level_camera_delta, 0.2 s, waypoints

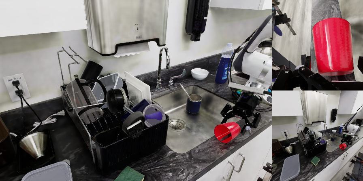R 400 512 594, -57 64 -51, -52 19 83, 84. Camera 690, 0 48 88, 100 1 0

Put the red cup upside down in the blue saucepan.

R500505500501498502496
